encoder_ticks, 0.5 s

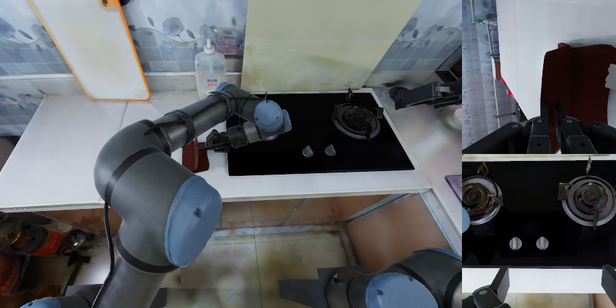R joints -73 -55 -111 -76 82 14, 379 -449 374, 48 0 -88, 0 -100 0, 88. L joints -128 -141 -60 -127 134 -67, 491 58 60, -5 92 -39, 1 -39 -92, 9. Camera 69 -3 701, 52 -6 -85, -6 -100 3
1217,1425,781,1184,2983,2205,88,588,442,1370,607,3571,1291,9

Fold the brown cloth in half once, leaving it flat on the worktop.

1217,1425,781,1184,2983,2205,88,577,468,1399,649,3527,1349,30
